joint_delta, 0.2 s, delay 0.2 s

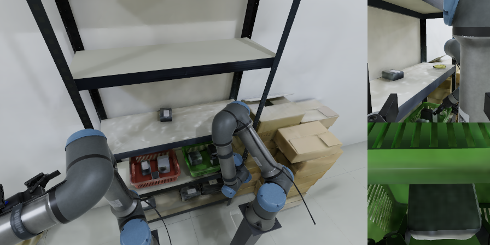R joints -56 -139 -151 60 67 -156, 482 -271 -342, 71 1 -71, -2 100 0, 68. L joints 11 -96 -93 -175 76 180, 161 511 149, 41 -91 7, -91 -41 0, 88. Camera -303 205 729, 73 -21 -65, -27 -96 1

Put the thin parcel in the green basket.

R500500500500500500520
